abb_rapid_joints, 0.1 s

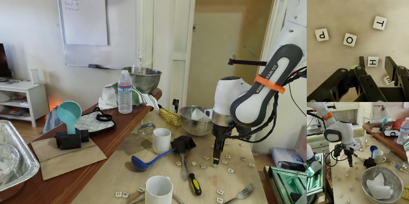R joints -6 -6 -17 -165 -5 159 -10, 324 -131 35, -1 1 -100, 17 99 1, 38. Camera 402 592 527, 26 -90 -35, -96 -29 4
MoveAbsJ [-6.0,-6.1,-17.4,-164.9,-5.0,159.1,-9.7], vmax, fine, tool0;
g_MoveTo 38.1;

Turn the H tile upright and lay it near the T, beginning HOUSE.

MoveAbsJ [-4.9,-0.9,-16.9,-163.5,-2.3,163.1,-9.2], vmax, fine, tool0;
g_MoveTo 38.0;
